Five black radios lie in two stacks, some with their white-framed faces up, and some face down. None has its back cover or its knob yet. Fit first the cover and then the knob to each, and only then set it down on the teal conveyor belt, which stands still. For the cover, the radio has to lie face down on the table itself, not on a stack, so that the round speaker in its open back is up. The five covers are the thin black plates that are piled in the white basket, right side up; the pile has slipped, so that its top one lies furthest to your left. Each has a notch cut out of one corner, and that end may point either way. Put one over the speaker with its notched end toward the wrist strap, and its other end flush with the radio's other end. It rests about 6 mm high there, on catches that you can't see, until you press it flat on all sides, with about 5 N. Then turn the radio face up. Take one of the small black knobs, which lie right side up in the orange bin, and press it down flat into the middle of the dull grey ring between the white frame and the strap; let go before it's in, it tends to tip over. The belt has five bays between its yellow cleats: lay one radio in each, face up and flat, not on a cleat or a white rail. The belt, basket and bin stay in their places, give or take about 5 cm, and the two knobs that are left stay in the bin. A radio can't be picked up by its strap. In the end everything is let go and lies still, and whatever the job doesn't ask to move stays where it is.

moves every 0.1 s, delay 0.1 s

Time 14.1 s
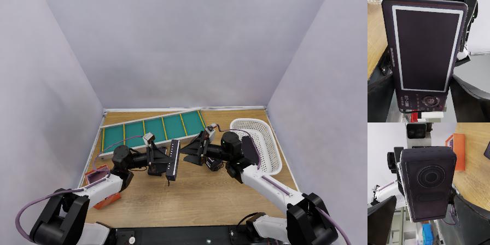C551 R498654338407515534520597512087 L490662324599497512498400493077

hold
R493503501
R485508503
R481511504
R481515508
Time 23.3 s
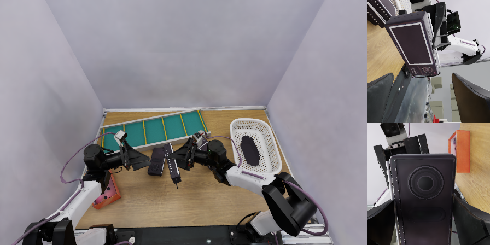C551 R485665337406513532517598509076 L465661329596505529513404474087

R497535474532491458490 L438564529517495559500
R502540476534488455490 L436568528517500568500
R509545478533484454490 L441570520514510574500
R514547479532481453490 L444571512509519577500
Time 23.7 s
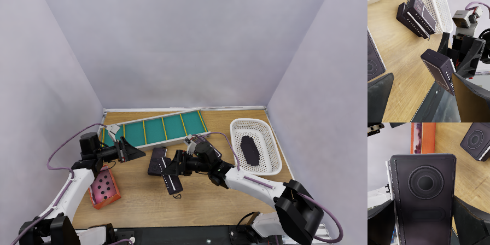C551 R480675326413540528548579538076 L453669341585531542548421461087

R517544479531477454490 L450568504504530576500
R518543481531475454490 L457564496498538572500
R519547484529473455490 L466557487491543564500
R522549485527473456490 L470549480486544556500
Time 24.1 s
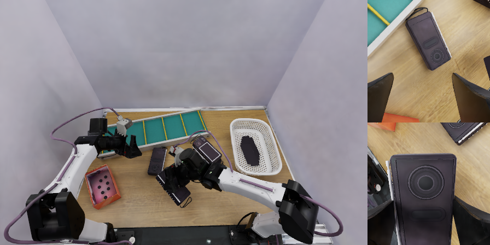C551 R480687316429566525560538570076 L441684352556574536576471441087

R521552490522477463490 L473538479484540547500
R519552495518482471490 L476529481484537541500
R514545502512490482490 L479522479485529532500
R510540505508495490490 L482516479486522525500
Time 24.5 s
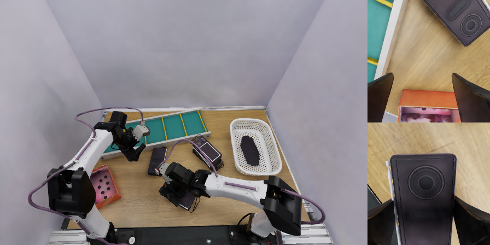C551 R483702309448582524547504588076 L435694354526595516557498418087

R508535505504499495490 L485510478488514516500
R504529504503500498490 L489505480489509509500
R501519504 L493503480490506505500
R501512504 L496503481490504503500
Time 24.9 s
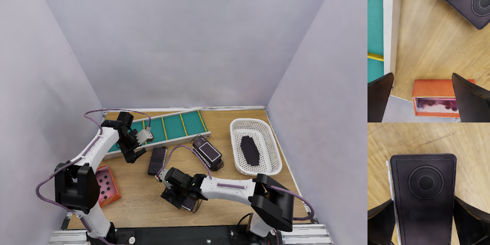C551 R486712309452584525544498590076 L431696353513599511546504411087

R501508503 L497504481490503502500
R503508502 L498504481490502502500
R505509502 L499504482490502501500
R506509501 L499503484492501501500
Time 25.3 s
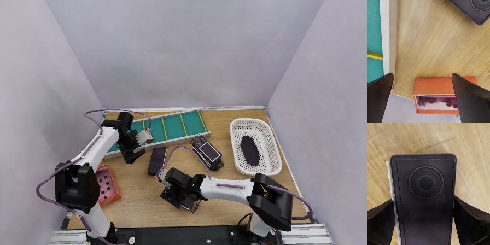C551 R484712310451583526544498590076 L431696352511599508544503410087

R505509501 L500502487494501501500
R504506501 L500501491496500500500
R501503501 L501500494
L501500497
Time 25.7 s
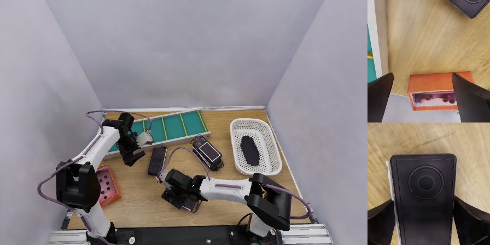C551 R486715310453584526544497590076 L430696349510599502543498410087

hold
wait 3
R500503500
R500505500
R500505500
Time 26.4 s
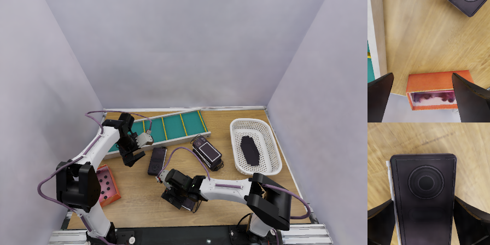C551 R486715310452584527544496590076 L430696348510599501543497410087

R501505499
R500502499500500500514
R500501500500500500511
R500501500500500500510
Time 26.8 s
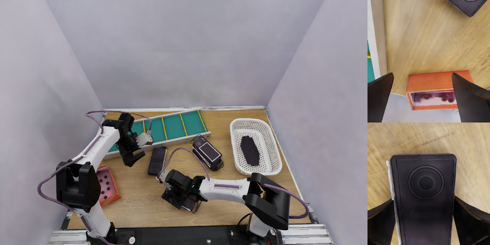C551 R485716310452584527544496590081 L430696348510599501543497410087

R503502499
R504503498
R504503498
R504503498
R504489498
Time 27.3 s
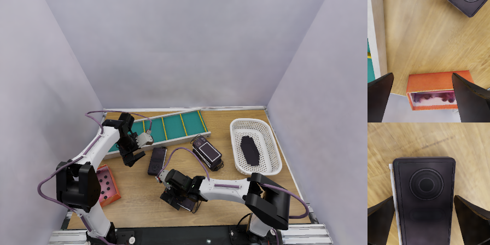C551 R485715310451583528544496589086 L430696349510599502543497410087

R504476498
R503458498
R498439500
R498417503502501503500
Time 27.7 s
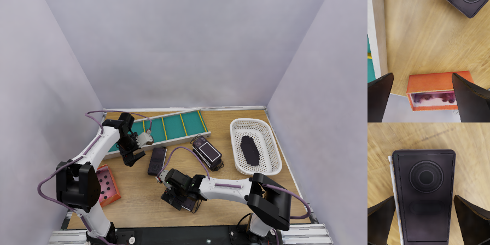C551 R486712310454585526544496590086 L430696349511599502543497410087

R504407503
R529422514498507496500
R553442526496513492500
R577472537493519488500
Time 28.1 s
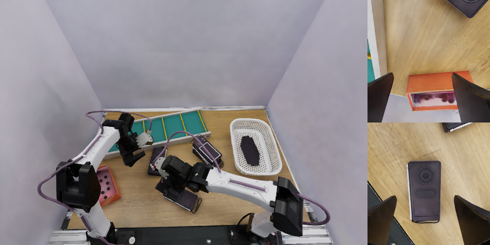C551 R484686314450581530547496588086 L430697349511599502543497410087

R588490542491522487500
R587495539491521489486
R582492538492519491486
R578489536493518494490
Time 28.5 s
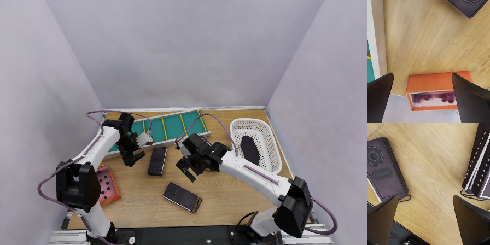C551 R510685331471589534568494573078 L430697349511599502543497410087

R575487536493517496500
R575491534492517497500
R575495532490517497500
R575499529488517497500
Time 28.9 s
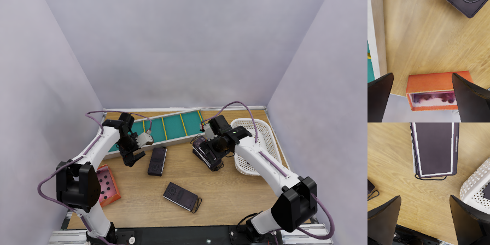C551 R536682347485592536584493554072 L430697349511599502543497410087

R575500527487517498500
R576499525488517499500
R576498523488517501500
R573504519488517501500
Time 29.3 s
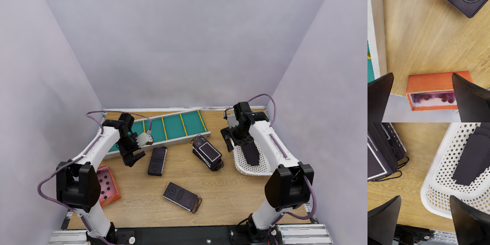C551 R563683360496595530594493533072 L430697349511599502543497410087

R569509516488516502500
R550526509490511503500
R533539503491508503500
R513550498494503503500
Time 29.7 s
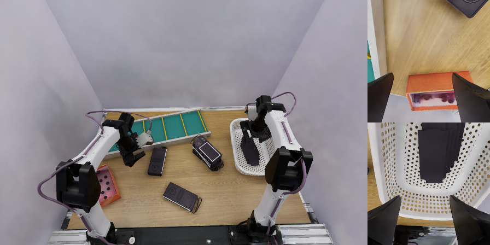C551 R586688368502598522599494515072 L430697349511599502543497410087

R502556499497501503500
R498551501
R498541505
R498523508503499502500
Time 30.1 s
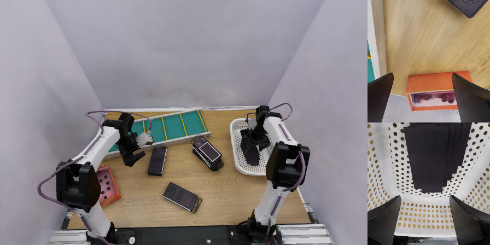C551 R589704366502599516599496513072 L430697349511599502543497410087

R497511507503499502500
R496504504
R496503501
R495503498499499503500
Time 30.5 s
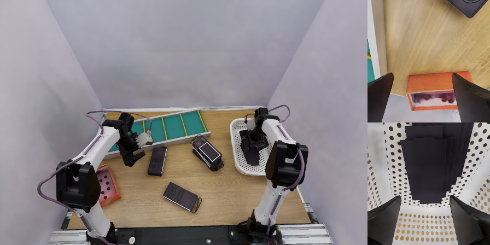C551 R589707368502598519599495513072 L430696349511599502543497410087

R495504497498499503500
R495503497498499502500
R496503497
R497503497
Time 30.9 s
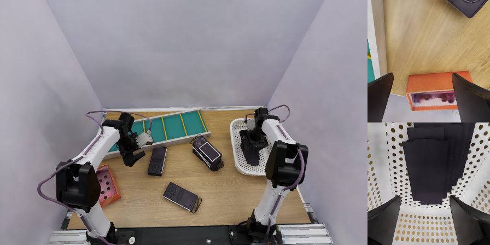C551 R589707369501598520599496513072 L430696349511599502543497410087

R499503496
R499502497
R500501497
hold
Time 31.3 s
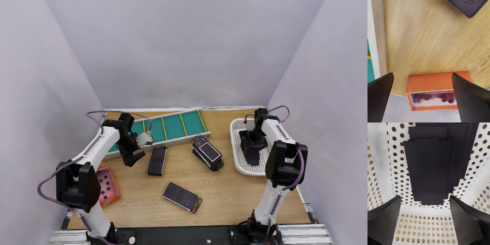C551 R588708368500598519599497514072 L430696349511599502543497410087

hold
hold
hold
hold
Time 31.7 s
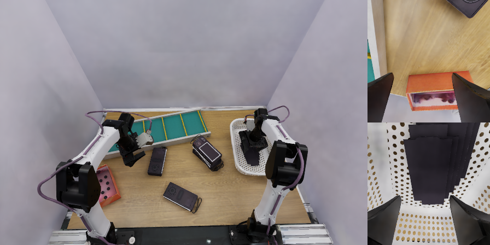C551 R588708368500598518599497514072 L430696349511599502543497410087

hold
R502506502
R503514503
R504518504
R504519506501499500500
R504511508
R504504509504499500500
